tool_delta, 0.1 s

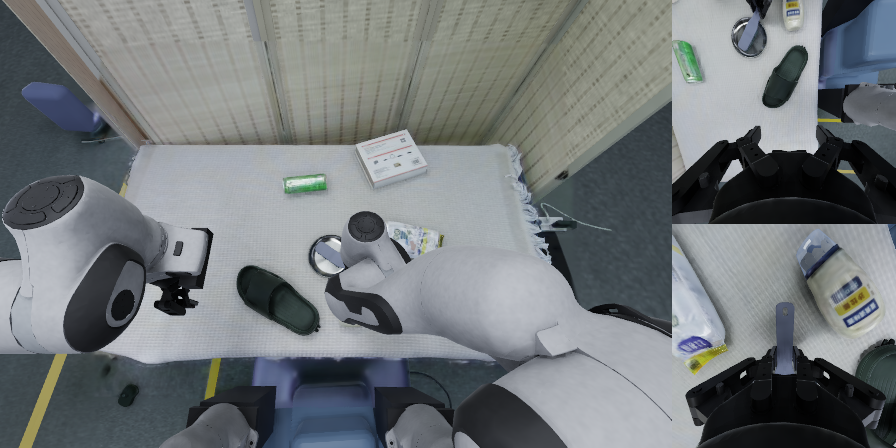R 61 837 209, -1 100 0, -57 0 -82, 24. L -269 582 122, 3 100 -3, -1 -3 -100, 85. Camera 887, 1 92 39, 100 -1 0

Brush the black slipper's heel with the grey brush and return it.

R500501479500500500476
